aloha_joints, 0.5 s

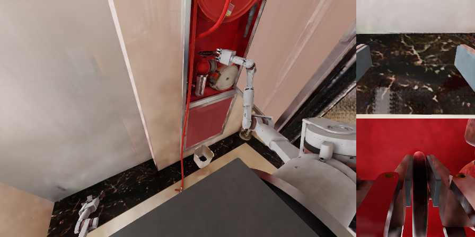R joints 153 -52 -72 -59 55 54 49, 851 -723 1254, 100 1 0, 0 0 -100, 14. L joints -92 -98 85 -50 29 5 -19, 641 405 416, 74 2 -68, 0 -100 -2, 78. Torso joints 490. Base. Head -29 41. Camera 102 -27 1452, 66 -35 -66, -47 -88 0
[-1.603, -1.703, 1.477, -0.881, 0.502, 0.087, -0.328, 1.00, 2.666, -0.916, -1.260, -1.022, 0.965, 0.939, 0.852, 0.18, 0.490, 0.000, 0.000, 0.000, -0.498, 0.719]

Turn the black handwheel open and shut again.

[-1.603, -1.703, 1.477, -0.881, 0.502, 0.087, -0.328, 1.00, 2.591, -1.021, -1.317, -1.316, 0.391, 0.883, 1.365, 0.00, 0.490, 0.000, 0.000, 0.001, -0.497, 0.721]
